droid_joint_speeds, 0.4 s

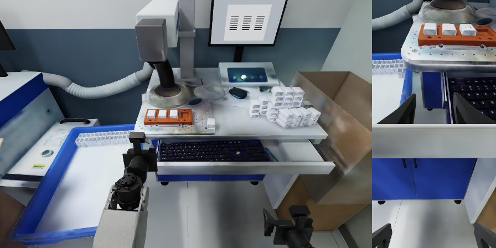R joints 32 -3 -3 127 -5 -26 1, 441 -248 181, 93 0 -36, -1 -100 -2, 89. L joints -3 3 -3 -121 5 43 -6, 605 204 319, 96 0 -27, 0 -100 1, 42. Torso joints -520. Base. Camera 155 61 800, 77 0 -64, 0 -100 0

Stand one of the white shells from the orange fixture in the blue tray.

[0.00, 0.00, 0.00, 0.00, 0.00, 0.00, 0.00, 0.01, 0.38, -0.01, -0.08, 0.27, 0.05, 0.15, -0.08, 0.52, 0.000, 0.000, 0.000, 0.000]
